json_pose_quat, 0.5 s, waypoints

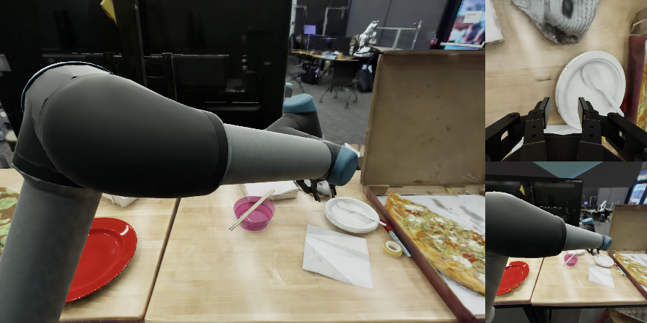R 692 -273 82, 14 -36 -92, 32 -87 38, 35. Camera 29 -256 525, 82 30 -48, 35 -94 2
{"arm": {"position": [0.692, -0.273, 0.082], "rotation": [0.191, 0.966, 0.171, 0.037], "gripper": 0.035}}

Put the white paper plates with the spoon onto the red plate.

{"arm": {"position": [0.687, -0.276, 0.063], "rotation": [0.190, 0.966, 0.172, 0.035]}}
